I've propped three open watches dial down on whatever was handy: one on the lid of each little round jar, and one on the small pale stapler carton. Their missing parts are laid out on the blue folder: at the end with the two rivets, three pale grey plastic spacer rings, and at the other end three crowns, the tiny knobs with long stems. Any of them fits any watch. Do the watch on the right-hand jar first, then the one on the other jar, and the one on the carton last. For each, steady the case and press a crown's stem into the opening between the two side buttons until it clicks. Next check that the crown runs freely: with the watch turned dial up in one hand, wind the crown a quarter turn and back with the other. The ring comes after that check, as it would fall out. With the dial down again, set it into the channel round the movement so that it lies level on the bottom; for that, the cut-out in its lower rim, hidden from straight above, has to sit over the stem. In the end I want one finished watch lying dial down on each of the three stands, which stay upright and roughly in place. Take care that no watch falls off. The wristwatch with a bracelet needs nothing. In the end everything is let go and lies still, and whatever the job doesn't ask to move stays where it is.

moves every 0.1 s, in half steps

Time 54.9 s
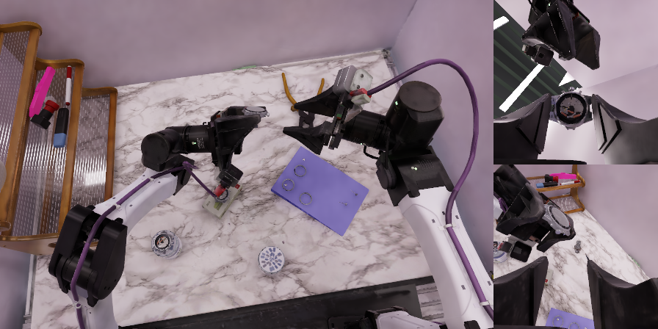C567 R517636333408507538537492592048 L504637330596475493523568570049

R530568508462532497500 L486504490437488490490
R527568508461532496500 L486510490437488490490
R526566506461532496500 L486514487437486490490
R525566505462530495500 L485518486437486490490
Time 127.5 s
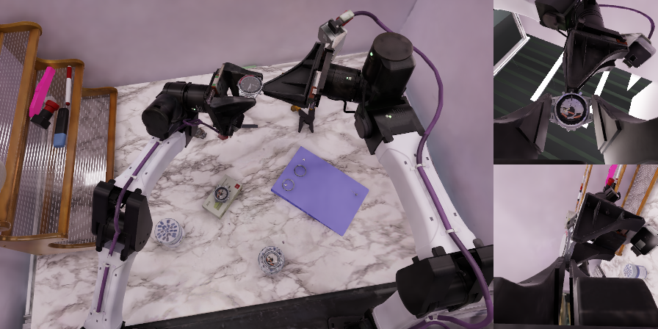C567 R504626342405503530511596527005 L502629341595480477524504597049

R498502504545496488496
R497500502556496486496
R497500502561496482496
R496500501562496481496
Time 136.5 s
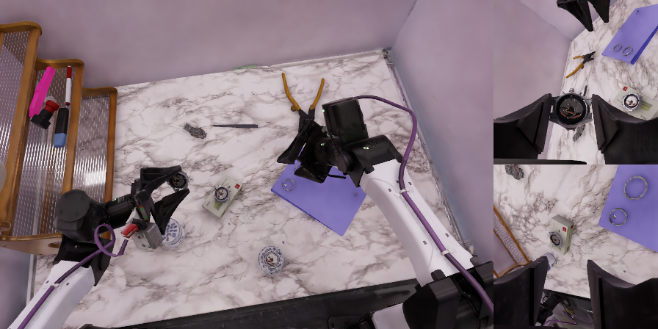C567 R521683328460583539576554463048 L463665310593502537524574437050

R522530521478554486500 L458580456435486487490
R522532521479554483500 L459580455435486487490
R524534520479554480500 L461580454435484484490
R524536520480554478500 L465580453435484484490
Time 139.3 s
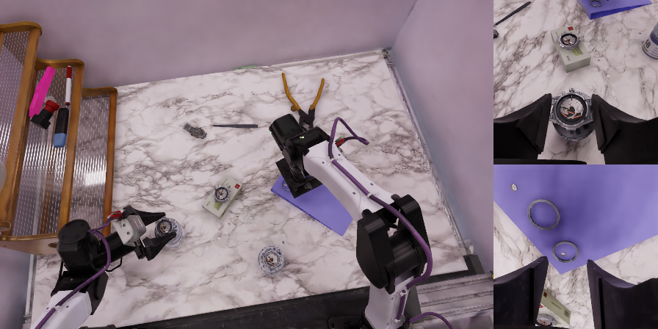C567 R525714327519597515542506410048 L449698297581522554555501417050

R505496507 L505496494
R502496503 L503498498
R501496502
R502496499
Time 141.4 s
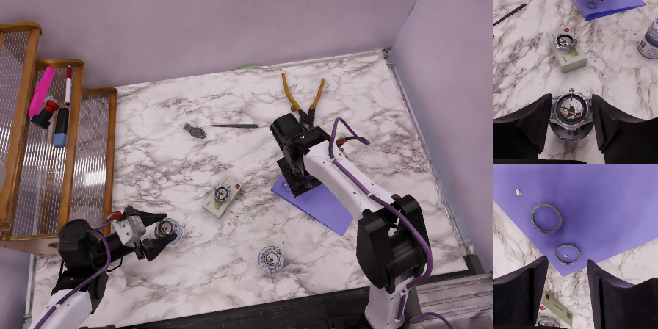C567 R526714328519597516541507409048 L450698296583521552554499416050

R497520502 L498508501
R497522502 L498508501
R495522503 L498508501506498501490
R495522503 L498508501507498503490
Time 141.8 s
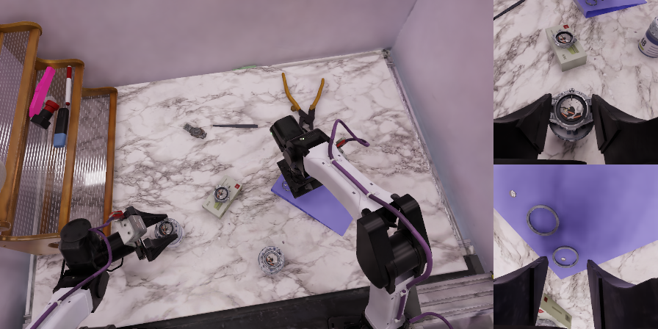C567 R526715327519597515541506409048 L450700296583522552554498416050

R496520505 L498506501506500501490
R495518506 L498502501506500501490
R495518503
R495516503
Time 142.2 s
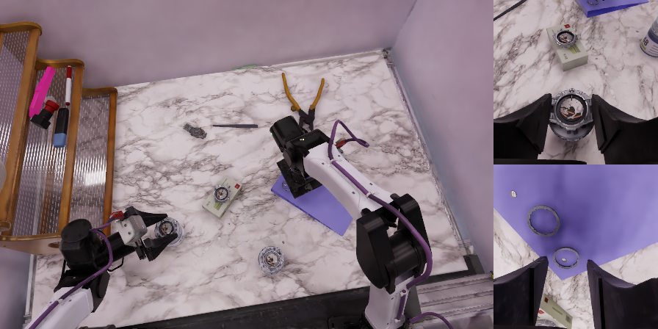C567 R526715328519597516541507409048 L450701296582522552554499416050

R497516502
R497516502
R497516502
R497514499
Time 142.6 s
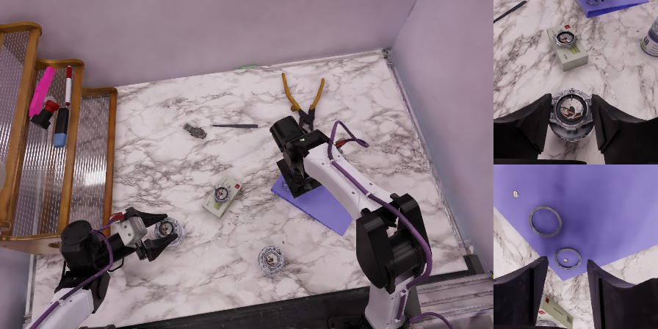C567 R526716328519597517541508409048 L450701296582521553554500416050

R499514498
R501512497
R501508497
R499504498
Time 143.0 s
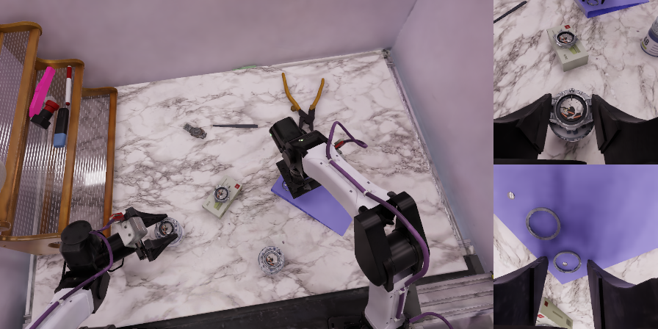C567 R526718328519597516541507409048 L450701296582521553554500416050

hold
hold
hold
R500498500500500500479 L502502499500500500529
R500498500500500500479 L502502499500500500529
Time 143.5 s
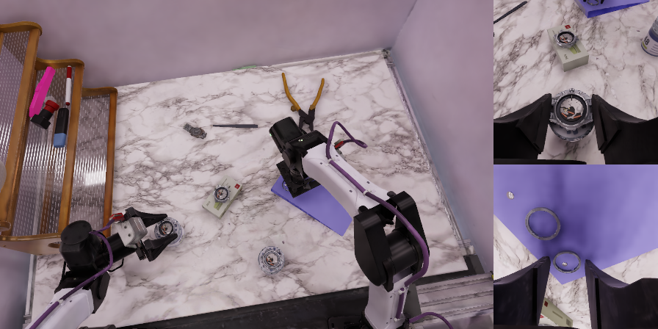C567 R526718328519597516541507409038 L450701296582521553554500416062

R500498500500500500485 L502502499500500500527
R500498500500500500495 L501496502
R500498500500500500495 L501494504
R500498500500500500495 L502494503
R500498500500500500505 L501494504
L501494504
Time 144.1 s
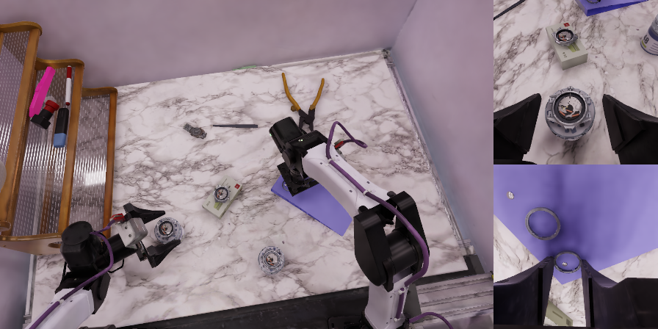C567 R526718328519597516541507409033 L450702296582522553554500416078

L499494503
L501496502
L501496502
L499496503
L499496503
L499496503
hold
L499496503
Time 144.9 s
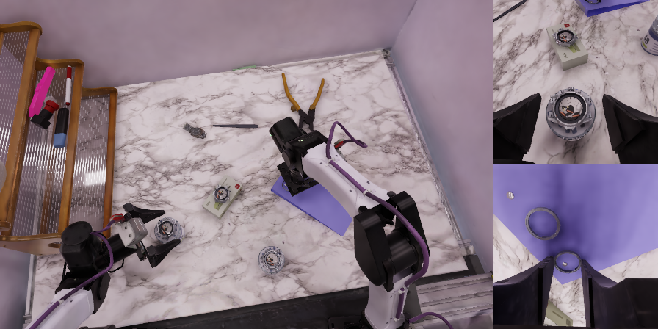C567 R525718328519597516541507409033 L449701296582521553554500416077

L499498503
L498498501
hold
hold
hold
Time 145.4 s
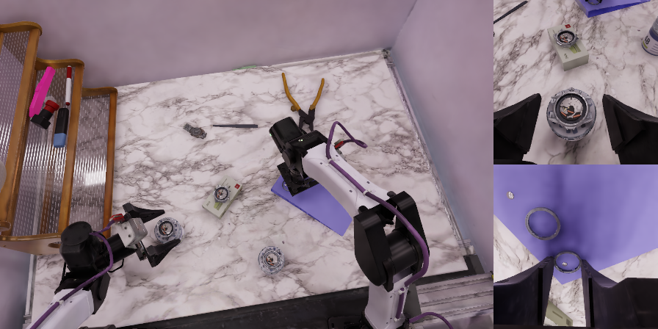C567 R525718328519597516541507409033 L449701296582521553554501416077

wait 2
R498492501 L500498500
R497486499 L500494500
R486474497503488501500 L500486500
R477462494503480501500 L500480500
R462452487506464501500 L501470502
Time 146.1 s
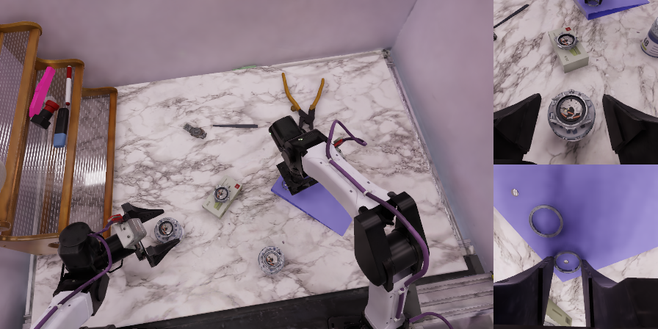C567 R525716328518597517544507411033 L449699296582520554554502416077

R446446479508452502500 L501466502
R439442474511444502500 L500466500493500500500
R437436476514442503500 L499468498492500498500
R439434479515440504500 L491474494490498500500
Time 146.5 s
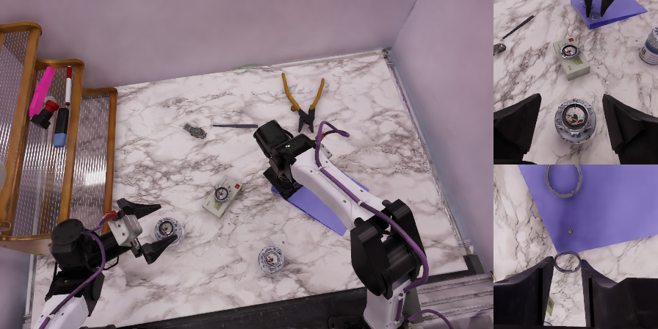C567 R517712324514597521565507425033 L449692297582519554554504416077

R439436482515440504500 L484480491490494500500
R437438486516440506500 L469486487491490501500
R433438488517440507500 L455488487494484502500
R432440489519438506500 L445494484497482502500
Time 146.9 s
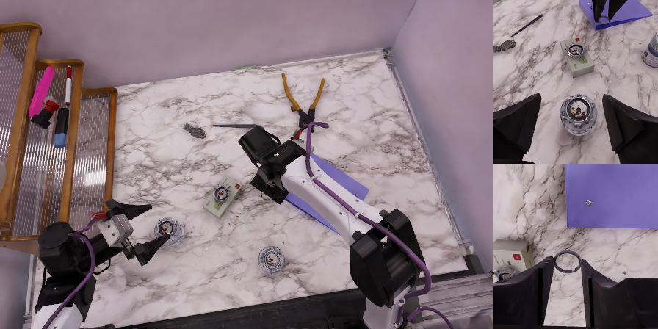C567 R509708319508596526584508446033 L444688296577520560561504421077

R429438488520438508500 L443496481498482504500
R427438490521438510500 L445500473498482504500
R426438491520438511500 L447504466498482504500
R427440492521438512500 L451506461497480502500
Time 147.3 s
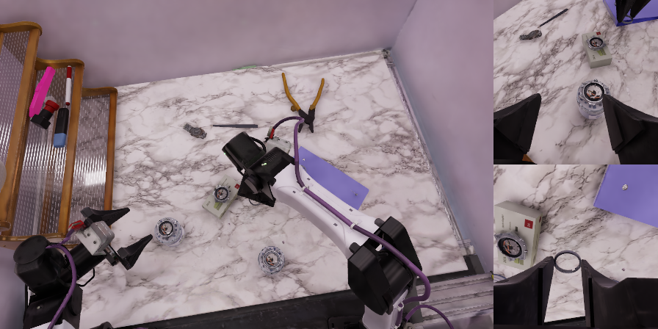C567 R502705316501596530595509469033 L435686294568520570570508429077

R425440493521438512500 L453510457497480502500
R426444491521438512500 L457520452496480501500
R423444487521436512500 L459528448494478499500
R422446489521438512500 L465534446493476497500
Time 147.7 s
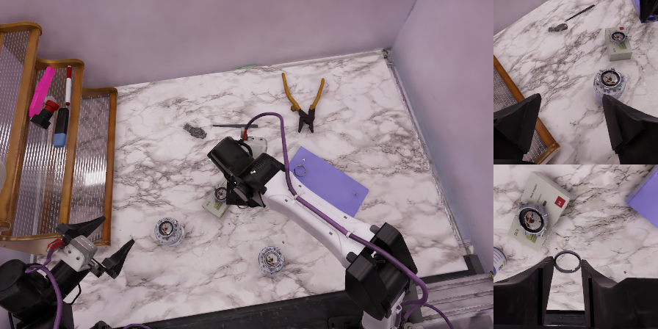C567 R492701312489594532599511501033 L423682289552519583582517445077

R422450489519438514500 L471540444492476496500
R420454490519438514500 L482544449491480494500
R420462490518438512500 L488546455489482491500
R420470487517436510500 L501546466488490489500
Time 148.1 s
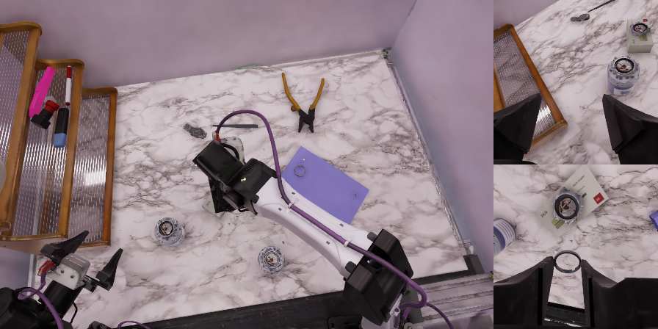C567 R485697309479592532596513525033 L417683283538518591588522459077

R419478485517436510500 L508540473489496488500
R418486484516436509500 L514536481491502487500
R418490484516436509500 L514532488492504488500
R417488485516436509500 L515528490492506488500
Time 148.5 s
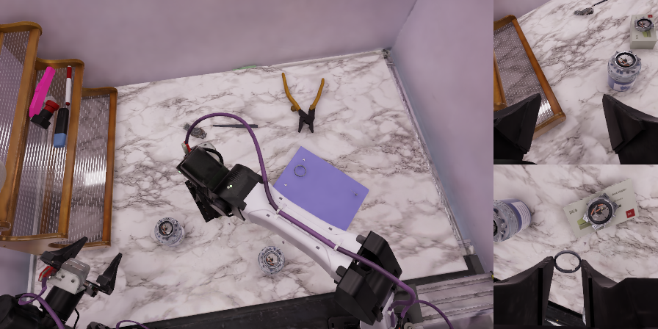C567 R475695306468591527582512555033 L417685281534520592590520463077

R415486483514436510500 L514524493493506490500
R417488482514436510500 L514524493493506490500
R419490481514436510500 L513520494496506491500
R422496476513436508500 L511520495496506491500
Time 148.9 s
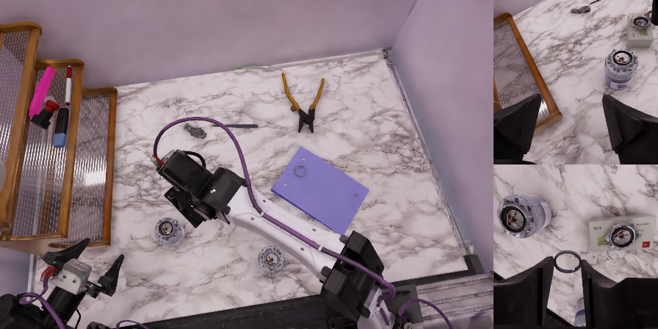C567 R465695304460589522563510577033 L418687280535520591590518461077

R424496475513436508500 L508514497497504492500
R426498474512436506500 L504506499
R428500470511436505500
R432502469511438505500
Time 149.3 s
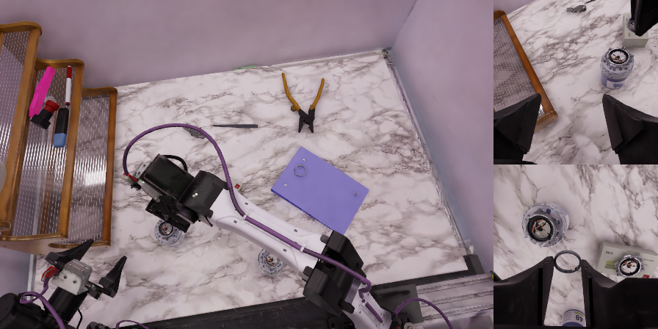C567 R455695301453587514539506592033 L418688280537520591590516460077

R440504469509442503500
R451504471508450504500
R457502476505458504500
R464502479503464505500
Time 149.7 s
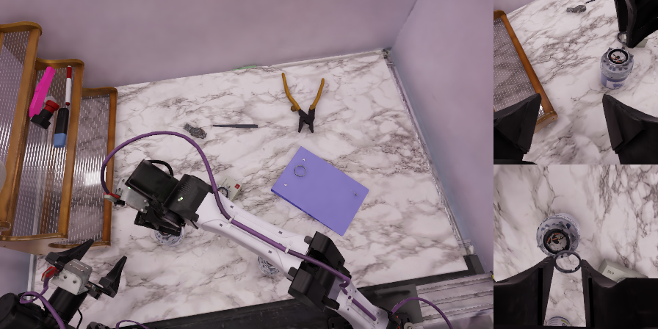C567 R449697298452587507520503598033 L418688280537520591590515459077

R465500481503468505500
R468502478503472505500
R470500477503474505500
R468500478502474506500
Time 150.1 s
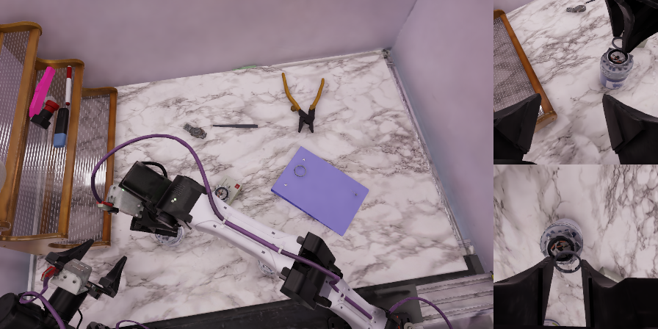C567 R446697297451587503508501600033 L418688280537520591590515460077

R469500480502474506500
R471500483501480504500
R480500485499484506500
R484498484498488504500
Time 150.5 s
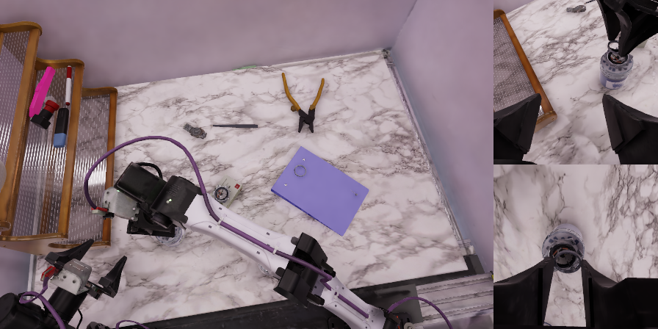C567 R444698297451587500501500600033 L418688280537520591590515460077

R487498485498492504500
R486496487499494506500
R485496489499494506500
R485496489499494506500
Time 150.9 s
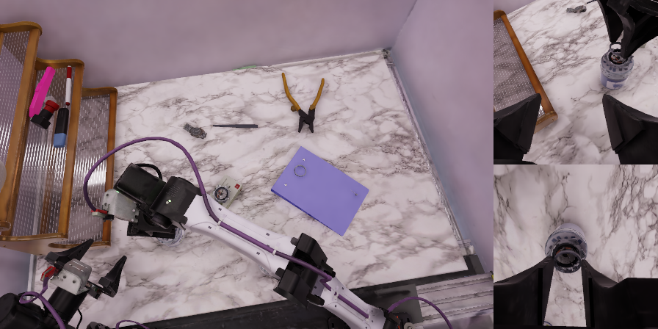C567 R444698296451587499499501600033 L418688280537520591590515460077

R485496493499496506500
R489498498
R491498504
R495498506
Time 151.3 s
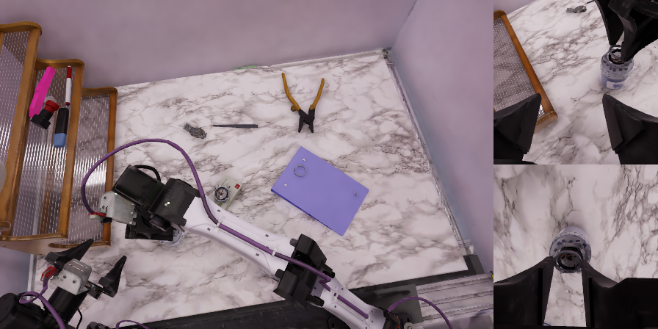C567 R443697294450586497497502600033 L418688280537520591590515460077

R496500505
R496500505
R501500504
hold
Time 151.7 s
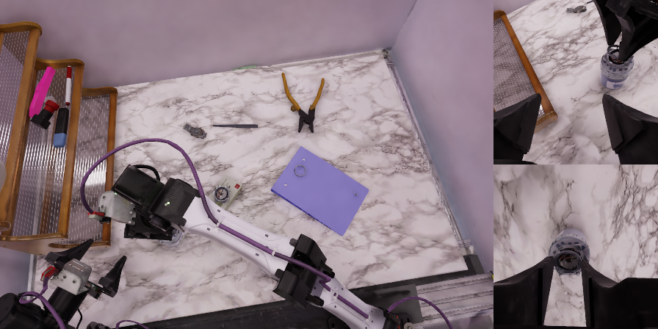C567 R442697295449586498497501600033 L418688280537520591590515460077

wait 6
R503502501
R504506502
R507510503
R507512503
R508510502502498499500
R505496504
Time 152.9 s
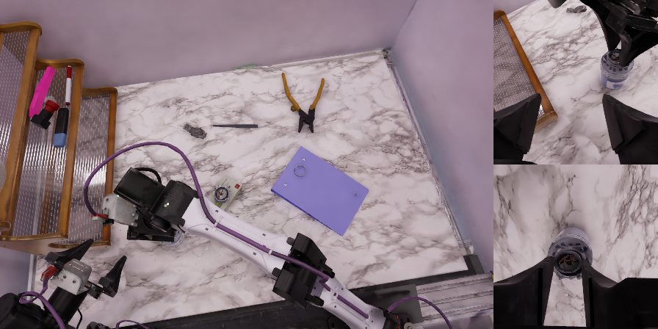C567 R443701294451587497497502600033 L418688280537520591590515460077

R503492505503498505500
R507492503
R507494503
R507492503
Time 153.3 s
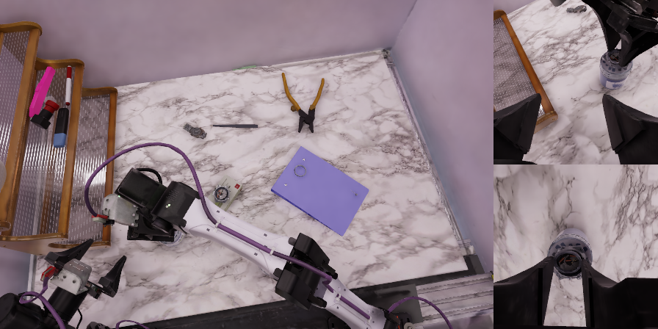C567 R442701294449586497496501600033 L418688280537520591590515460077

R507492503
R509494503
R509494503
R509494503
